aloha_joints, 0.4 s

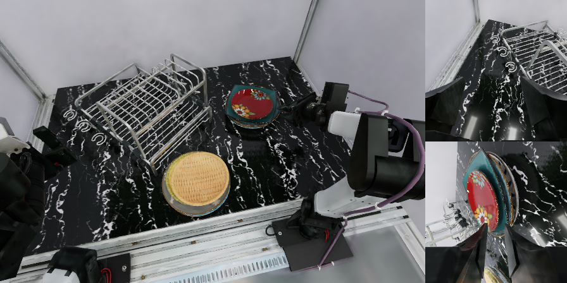R joints -23 83 38 6 -26 55, 371 -352 107, 82 12 -56, -49 -36 -79, 23. L joints -19 26 41 -25 -34 -12, 230 324 282, 95 26 -15, 28 -95 10, 87. Camera -120 2 716, 56 -11 -82, -20 -98 0
[-0.340, 0.457, 0.716, -0.441, -0.600, -0.202, 1.00, -0.400, 1.447, 0.668, 0.108, -0.455, 0.952, 0.26]

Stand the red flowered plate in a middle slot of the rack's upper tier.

[-0.340, 0.457, 0.716, -0.441, -0.600, -0.202, 1.00, -0.369, 1.490, 0.644, 0.223, -0.431, 0.977, 0.26]
